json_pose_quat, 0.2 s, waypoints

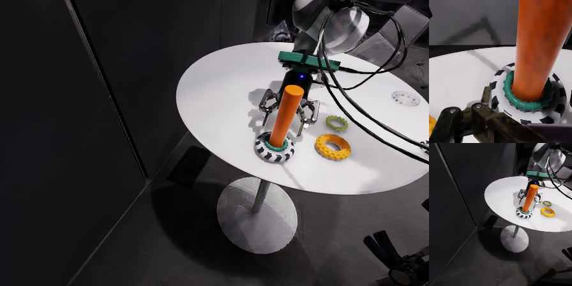R 586 191 50, -53 63 -57, 77 64 -1, 88. Camera 294 519 431, 62 -29 -73, -42 -91 0
{"arm": {"position": [0.586, 0.191, 0.050], "rotation": [0.422, -0.377, -0.802, -0.192], "gripper": 0.088}}

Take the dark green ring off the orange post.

{"arm": {"position": [0.580, 0.200, 0.040], "rotation": [0.415, -0.379, -0.804, -0.196]}}
